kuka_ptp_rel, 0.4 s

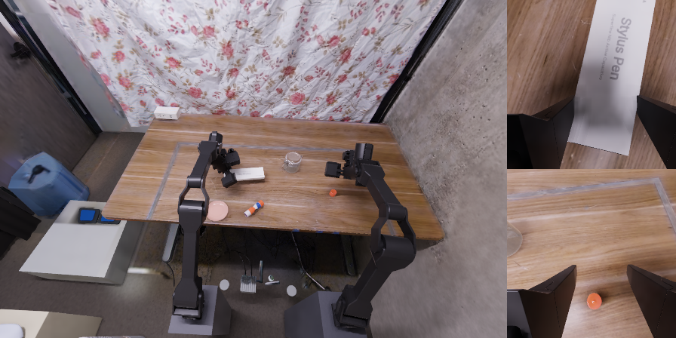R joints -8 110 89 -30 0 0, 509 -317 139, 62 -8 -78, -13 -99 0, 49. L joints -1 140 127 -62 22 65, 528 176 60, 21 -38 -90, -93 -37 -7, 54. Camera -61 68 856, 62 1 -79, 4 -100 3

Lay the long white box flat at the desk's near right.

R: GRIP(50.3)
L: PTP_REL {A1 -2.25, A2 -2.82, A3 -4.69, A4 2.56, A5 -0.62, A6 -2.37}
L: GRIP(15.0)
